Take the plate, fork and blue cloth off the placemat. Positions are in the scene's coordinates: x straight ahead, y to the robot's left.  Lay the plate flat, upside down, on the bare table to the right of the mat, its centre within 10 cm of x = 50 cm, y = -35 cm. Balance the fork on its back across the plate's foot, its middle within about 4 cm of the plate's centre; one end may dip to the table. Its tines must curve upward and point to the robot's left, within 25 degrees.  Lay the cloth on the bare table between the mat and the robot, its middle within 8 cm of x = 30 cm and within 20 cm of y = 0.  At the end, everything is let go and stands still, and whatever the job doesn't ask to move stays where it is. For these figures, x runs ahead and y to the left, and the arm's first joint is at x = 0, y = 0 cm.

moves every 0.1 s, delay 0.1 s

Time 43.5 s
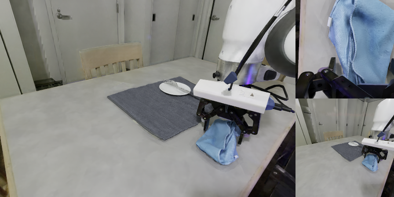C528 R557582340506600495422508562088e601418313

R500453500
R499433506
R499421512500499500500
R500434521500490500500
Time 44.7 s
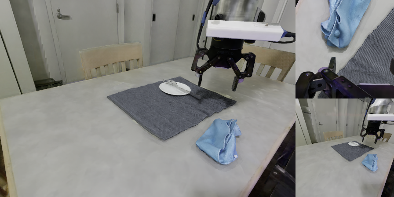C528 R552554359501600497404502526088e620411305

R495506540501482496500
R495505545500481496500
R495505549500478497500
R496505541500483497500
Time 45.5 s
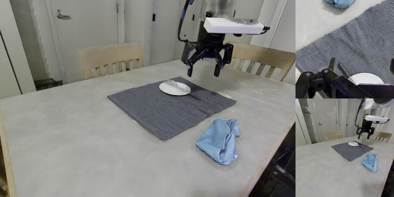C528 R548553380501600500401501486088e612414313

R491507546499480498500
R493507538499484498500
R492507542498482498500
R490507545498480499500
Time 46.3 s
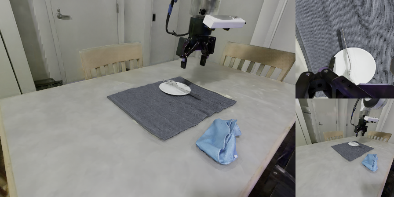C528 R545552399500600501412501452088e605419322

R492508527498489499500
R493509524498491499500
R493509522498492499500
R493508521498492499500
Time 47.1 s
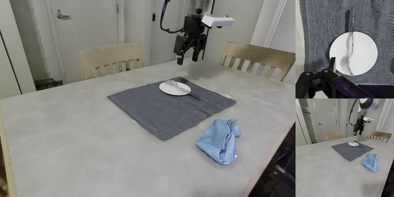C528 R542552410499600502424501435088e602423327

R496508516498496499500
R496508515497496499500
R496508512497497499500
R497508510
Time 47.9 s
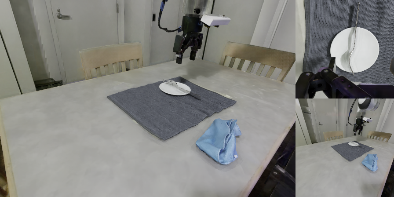C528 R541552413499600501428500431088e601424330

R499506505
R499503503
hold
hold
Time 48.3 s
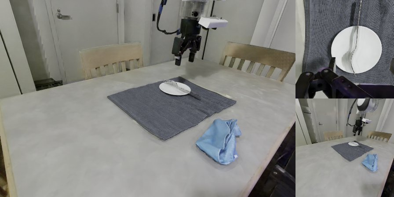C528 R541554415500600499427500431088e600426332

R500498498
R501498498
R502498498
R502498498
R502498498
R502498498
R502498498
R502498498
R502499498
R502499498
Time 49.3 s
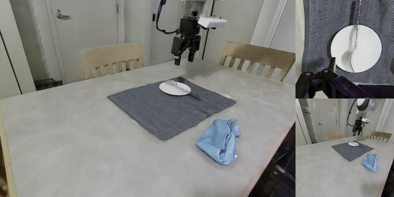C528 R540554415500600499428499431088e600426332

R502500498
R502500498
hold
hold
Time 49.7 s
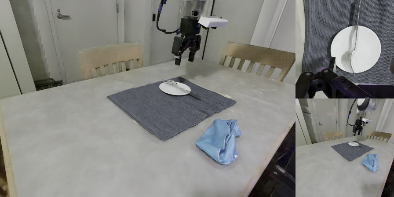C528 R541554414500600499428499431088e600426332

hold
hold
hold
R500509501501501500484
R500519501501501500484
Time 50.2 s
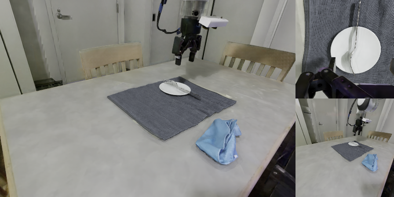C528 R541554414500600499428499431086e600426332

R499527501501501500471
R497533504502501500480
R496537505502502501467
R494539506502502501474
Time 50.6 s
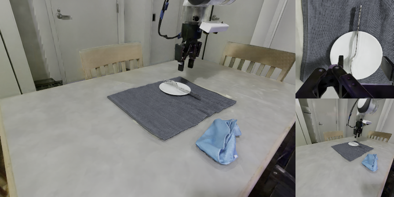C528 R542559412501600498427500431060e599427333

R494539506502502501468
R493538506501502501477
R492529506501502501487
R491526506501502502495
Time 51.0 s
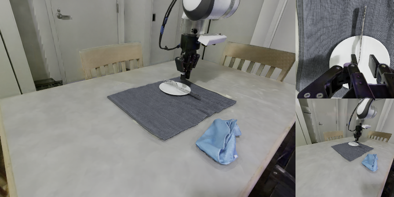C528 R543568412502600499427500431024e596431336

R489523507502502502500
R489522507502502502500
R489518507501502502500
R489517507
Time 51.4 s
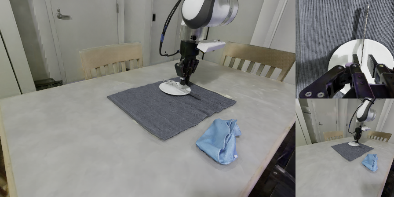C528 R544573412502600499427501432021e595433338

R489516508501501503500
R488516508501501503500
R488517508501501503500
R489517508501501502500
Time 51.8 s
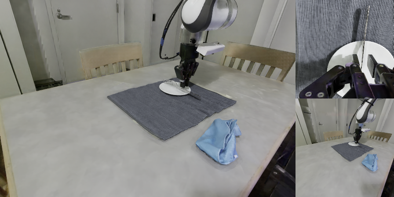C528 R544575412502600499427501432021e594434339

R489516509
R489514509501501502500
R489512510501501503500
R489510509502501503500
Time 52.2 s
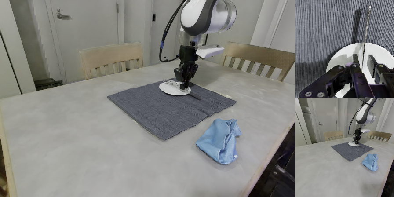C528 R544577412503600499427501432021e593435339

R489509509501501503500
R490509508501501502500
R490509508
R491508507
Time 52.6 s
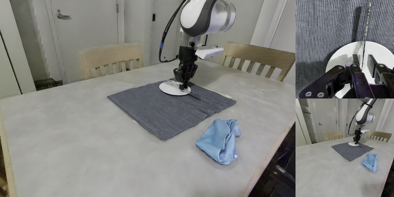C528 R543578412502600499427501432021e593436340

R494507506
R497504504
R499501502
hold
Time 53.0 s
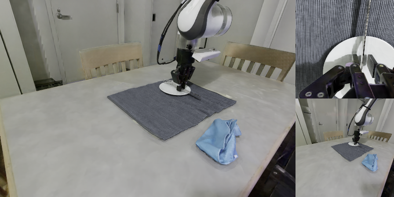C528 R541580414501600500426500432021e592438341

R501497499
R501497499
R501498498
R501498498
R501498498
R501498498
R501498498
R502498498
R502498498
R502498498
R502498498
R502499498
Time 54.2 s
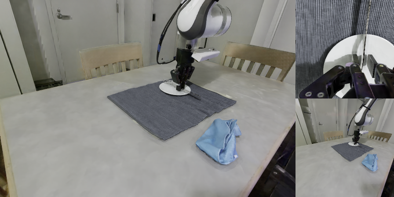C528 R540580414500600500426500432021e592438341

R502499498
R502500498
R502500498
hold
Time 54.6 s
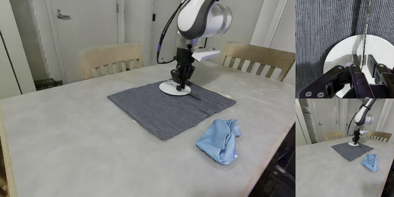C528 R541580414500600500426500433021e592438341

hold
hold
hold
hold
R500500500500500500479
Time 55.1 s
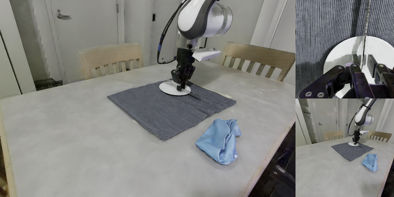C528 R541580414500600500426500433021e592438341

R500500500500500500479
R500500500500500500483
R500500500500500500492
hold
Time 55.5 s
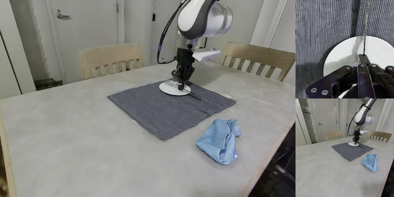C528 R541580414500600500426500433002e592438341

hold
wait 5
R500485501
R500470501
R500456500
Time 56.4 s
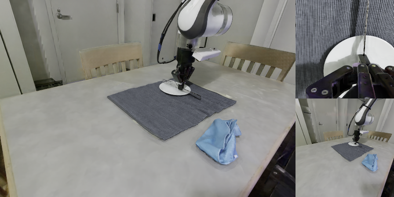C528 R541579414500600500426500433002e592437341

R502448499
R504461498
R506477497
R507493497
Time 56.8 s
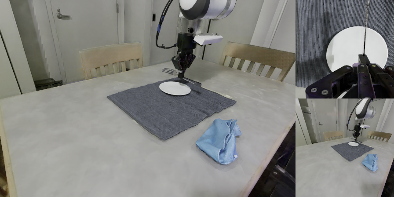C528 R539565414499600500426499433002e596431337

R506502498
R505504499
R504503501
R503502502
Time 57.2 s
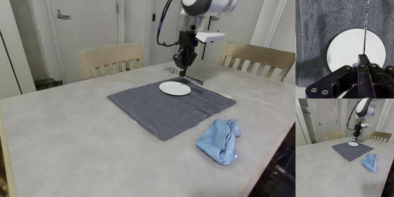C528 R540564413499600499426499433002e597430335

R502501502
R501501502
hold
R498501501
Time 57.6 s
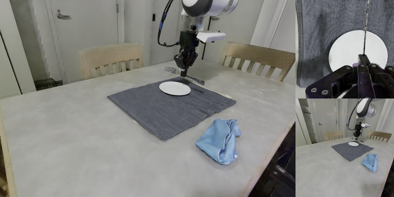C528 R541565414500600499426500432002e597430335

R498501501
R498501501
R499501502
R499501502
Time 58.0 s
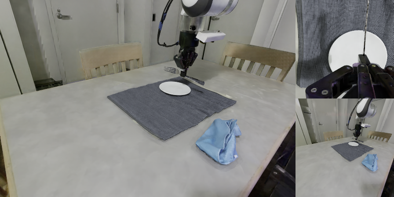C528 R541565413500600500426500432002e597430335

R499501502
R499501502
R499500502
hold
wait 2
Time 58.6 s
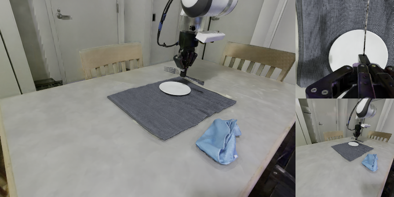C528 R541565414500600500426500433002e597430336

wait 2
R514501496497500504499
R529502493494500508499
R541503489491500511499
R536501488492500511499
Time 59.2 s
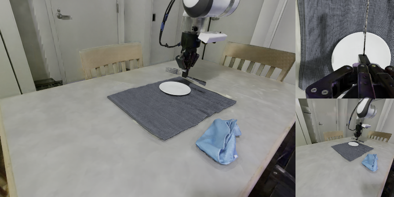C528 R545566414499600497426497433002e598430337

R537497484492500512499
R536494480491500514499
R539493476490499515499
R531492479492499513499
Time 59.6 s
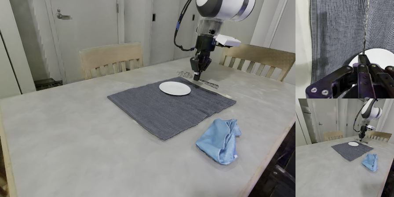C528 R557568413490599487426484435002e605429340

R533492480493500513499
R533493479492500514499
R538494478491500515499
R530494482494500512499
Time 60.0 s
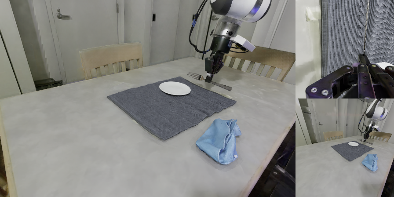C528 R569569410480595478428470437002e612427341

R532494483494500513499
R532494482493500514499
R535494480492500515499
R528494485494501512499
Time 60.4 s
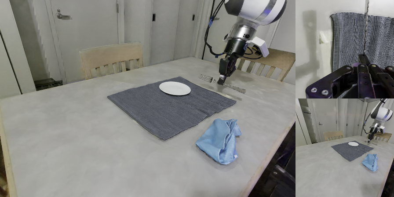C528 R581569407471590469432457440002e618427343

R530496486494501513499
R531498486493501513499
R536500486492501515499
R528501491495502513499
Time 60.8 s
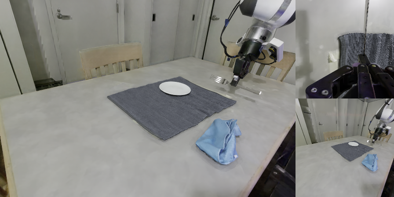C528 R592568403462584461437446445002e625427345

R528502494494502513499
R529503495493502514499
R532503495492502515499
R525503498495502513499
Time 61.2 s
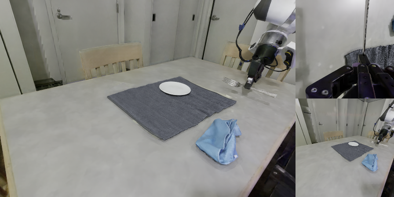C528 R604569399454576454442435451002e630430348

R523508500496502512499
R518511500496501511499
R515512500497501510499
R510511501498501508499
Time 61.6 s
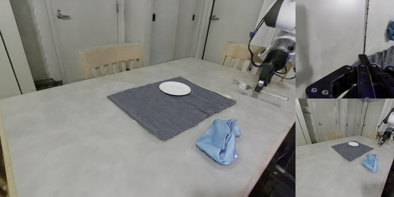C528 R613571397447568450447427456002e636434353

R504512503500501507499
R500512504501501505499
R497511504501500504499
R496509504502501504499
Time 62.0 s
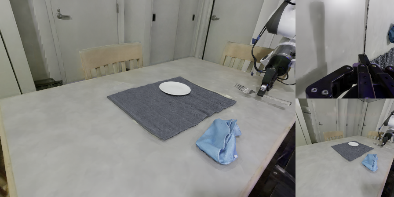C528 R616575397445565448450424459002e638439356

R496509504502501504499
R495509504502501504499
R495508505503501504499
R495508505503501503499
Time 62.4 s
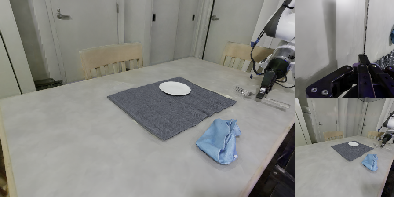C528 R616577397445564447450424459002e638441358

R495507505503502503499
R495506505503502503499
R495504506503502503499
R495503506504502503499
